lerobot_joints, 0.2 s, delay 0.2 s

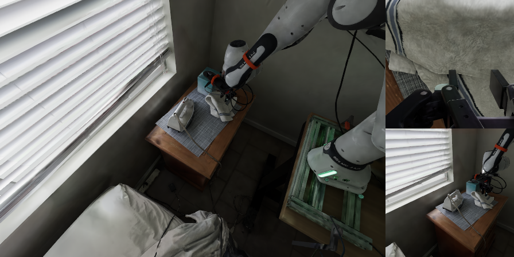R joints -19 39 1 -119 -2 158 99, 541 -176 72, 0 0 -100, 91 -42 0, 37. Camera 367 494 818, 26 -45 -86, -86 -51 0
{"j1.pos": -19.4, "j2.pos": 38.9, "j3.pos": 1.1, "j4.pos": -119.0, "j5.pos": -1.6, "j6.pos": 158.3, "j7.pos": 98.9, "grip.pos": 42}

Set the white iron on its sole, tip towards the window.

{"j1.pos": -15.8, "j2.pos": 29.4, "j3.pos": 1.2, "j4.pos": -119.1, "j5.pos": -0.6, "j6.pos": 148.7, "j7.pos": 101.7, "grip.pos": 64}
